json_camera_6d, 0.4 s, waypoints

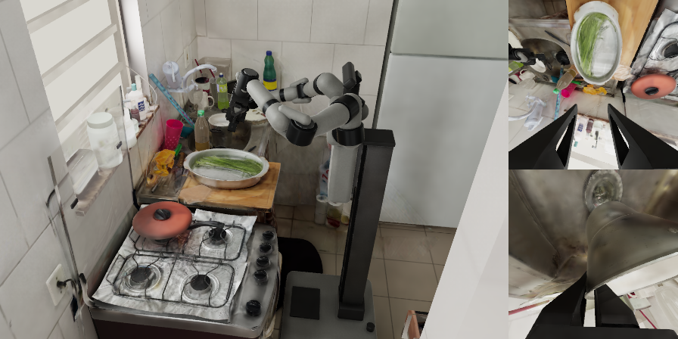R -111 -247 2420, -19 46 87, -96 -28 -6, 8. L -71 -235 1754, -28 60 75, -14 75 -65, 47. Camera 1203, 0 -83 -56
{"right": {"position": [-0.111, -0.247, 2.420], "rotation": [-0.214, 0.842, -0.495, -0.959, -0.278, -0.058], "gripper": 0.008}, "left": {"position": [-0.071, -0.235, 1.754], "rotation": [0.951, 0.284, 0.123, -0.138, 0.747, -0.651], "gripper": 0.047}}

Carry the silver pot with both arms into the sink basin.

{"right": {"position": [-0.111, -0.234, 2.425], "rotation": [-0.210, 0.839, -0.502, -0.960, -0.274, -0.055], "gripper": 0.000}, "left": {"position": [-0.071, -0.235, 1.754], "rotation": [0.951, 0.284, 0.123, -0.138, 0.746, -0.651], "gripper": 0.048}}
